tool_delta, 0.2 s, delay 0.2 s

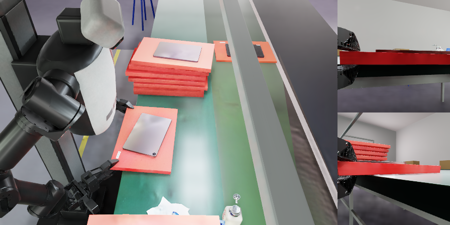R -232 1001 737, 71 1 70, -1 100 0, 21. L -199 1001 1094, 89 1 -45, -1 100 0, 21. Camera 1013, 0 68 73, 100 0 0

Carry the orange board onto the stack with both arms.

R513446514500498500479 L494446512500498501479
